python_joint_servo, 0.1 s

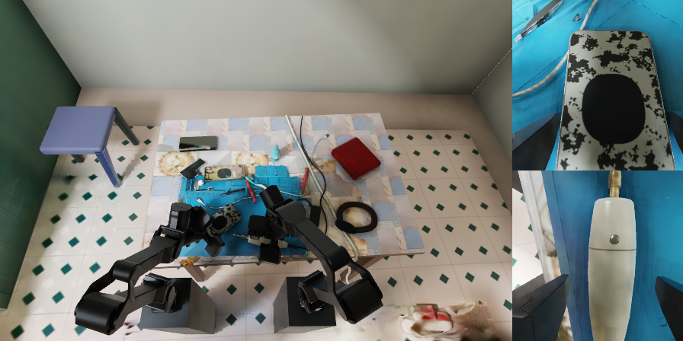R joints 27 74 39 -46 -12 -51, 178 -90 48, 3 26 -97, 98 -18 -2, 57. L joints -16 72 12 11 23 22, 234 82 19, 48 -55 -68, -74 -67 2, 74. Camera -113 -45 979, 50 -1 -86, -1 -100 1
right.servo_j([0.475, 1.297, 0.684, -0.809, -0.214, -0.897])
right.gripper.move(0.057)
left.servo_j([-0.282, 1.251, 0.213, 0.196, 0.409, 0.385])
left.gripper.move(0.074)

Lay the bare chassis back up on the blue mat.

right.servo_j([0.494, 1.336, 0.641, -0.723, -0.210, -0.874])
right.gripper.move(0.058)
left.servo_j([-0.287, 1.248, 0.219, 0.181, 0.403, 0.386])
left.gripper.move(0.086)
